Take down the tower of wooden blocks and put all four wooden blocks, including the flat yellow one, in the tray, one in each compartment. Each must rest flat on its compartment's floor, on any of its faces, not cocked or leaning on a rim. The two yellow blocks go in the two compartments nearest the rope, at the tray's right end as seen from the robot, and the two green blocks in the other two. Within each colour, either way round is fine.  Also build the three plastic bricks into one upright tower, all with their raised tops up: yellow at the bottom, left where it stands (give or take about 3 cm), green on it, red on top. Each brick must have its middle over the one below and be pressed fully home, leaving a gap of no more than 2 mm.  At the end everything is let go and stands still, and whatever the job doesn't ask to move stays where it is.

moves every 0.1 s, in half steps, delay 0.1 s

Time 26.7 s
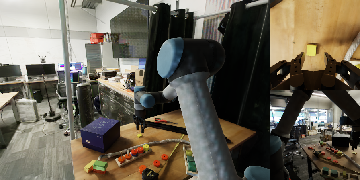C514 R502623456499600499560500420044

R494500502
R496500502
R496498502
hold
hold
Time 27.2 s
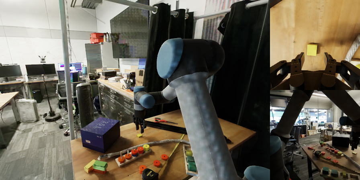C514 R502623456499600500560500420044

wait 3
R500512504500506498500
R495524510500512498500
R495542510500516498500
R495558510500516498500
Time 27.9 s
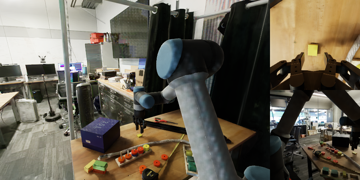C514 R501624457500600500559500419044

R498556508500512498500
R500552504500508500500
R500538502
R502526500
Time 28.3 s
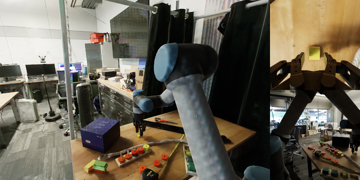C514 R501630458500600500554500416044

R502516498500502500460
R502510498500500500460
R502508496500500498460
R504506496
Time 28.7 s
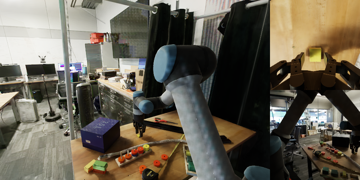C514 R500632458500600500553500415040

R502504496500500498464
R502502498500500500476
R502502496498500500475
R502502496498500500475
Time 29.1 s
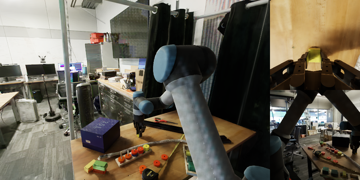C514 R500633458500600501553500415025

R502502496
R502502496
R502502496
R502502496
R502502496
R502502496
R502502496
R502502496
R510486493
R519470487
R558462469498494500490
R593454451500486500490
R630458435500470500490
R655462422500456500490
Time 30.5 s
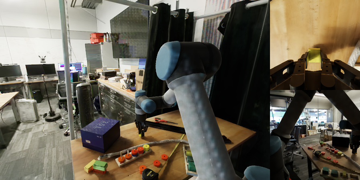C514 R506630455500600499555499417024

R671466415502444500490
R679470412502436500490
R681472408502434500490
R683472408502432500490
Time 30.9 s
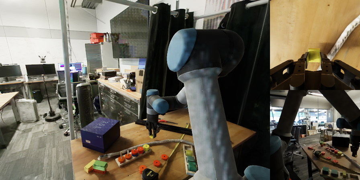C514 R525627445500600499572499430024

R683472408502430500490
R683474408502430500490
R677476410502434500490
R673478414502440500490
